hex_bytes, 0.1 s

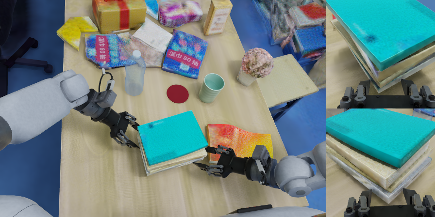R 234 802 299, -68 62 39, 49 -2 87, 56. L 39 812 349, 70 70 -18, -24 -1 -97, 55. Camera 872, 12 85 50, 99 -14 0

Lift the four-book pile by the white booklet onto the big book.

7E28287C980080080070E82F7DB8337F480280C713
